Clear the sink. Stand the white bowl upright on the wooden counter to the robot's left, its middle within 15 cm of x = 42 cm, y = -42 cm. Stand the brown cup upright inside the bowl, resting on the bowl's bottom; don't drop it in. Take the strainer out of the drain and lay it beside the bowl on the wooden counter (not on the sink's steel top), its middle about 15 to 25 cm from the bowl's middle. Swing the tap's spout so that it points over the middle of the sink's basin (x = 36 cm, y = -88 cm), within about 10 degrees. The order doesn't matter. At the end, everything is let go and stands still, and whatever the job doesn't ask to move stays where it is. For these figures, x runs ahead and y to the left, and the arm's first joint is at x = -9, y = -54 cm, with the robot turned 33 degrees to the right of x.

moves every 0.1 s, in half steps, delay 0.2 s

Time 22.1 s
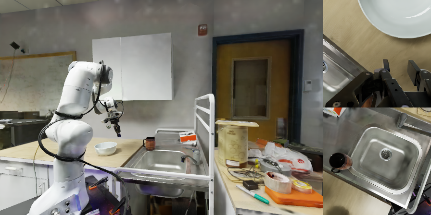C501 R409574533526597499449514585034e408458426

R572498505505542503500
R576498506503544504500
R578500508502546502500
R572502507500542502500
R576506506498542502500
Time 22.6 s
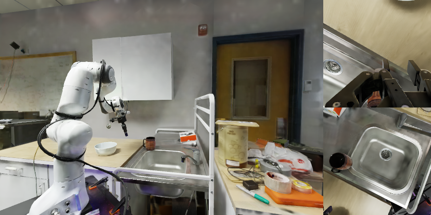C501 R425572533528596498470511595034e410458426

R578508508498542502500
R584510509498542502500
R589514510496538503500
R591516512496532503500
R591516512496530503500
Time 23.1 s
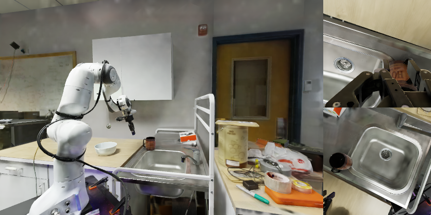C501 R442569534529596496491507599034e414459427

R567518512494522503500
R560518511494518503500
R554520509494514503500
R552518508494510503500
R552520506492508503500
